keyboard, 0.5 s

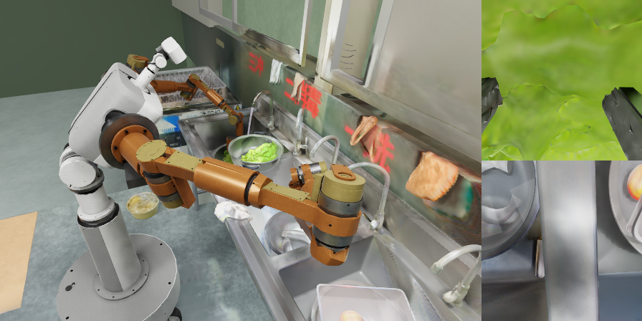R 229 754 659, 29 95 9, 33 -1 -94, 84. L -6 1010 1476, 0 99 -14, 100 0 4, 46. Camera 836, 0 56 83, 100 0 0

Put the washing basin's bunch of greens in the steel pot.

R> x1 L> f5 s1 x1
